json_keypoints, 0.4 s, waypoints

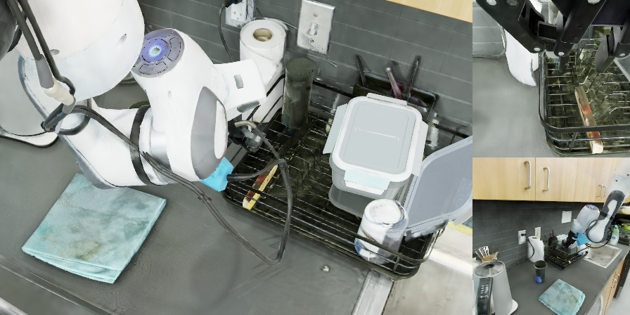R 564 -152 187, 48 -10 -87, -18 -98 1, 35. Camera -51 -419 918, 60 27 -76, 41 -91 0
{"arm": {"points": [506.8, -140.0, 291.5, 568.9, -124.9, 186.3, 559.2, -178.7, 187.1]}}

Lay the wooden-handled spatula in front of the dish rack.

{"arm": {"points": [519.5, -171.4, 266.9, 575.6, -150.0, 159.5, 570.1, -204.3, 159.7]}}
